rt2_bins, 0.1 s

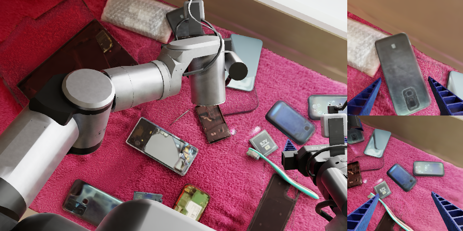R 427 -191 124, 54 31 -78, 50 -86 0, 103. L 554 140 21, 49 30 -82, 52 -85 0, 91. Camera 136 -9 1121, 21 10 -97, 44 -90 0

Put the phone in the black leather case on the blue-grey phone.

0 128 128 128 128 128 128 0 128 128 127 128 128 128 33
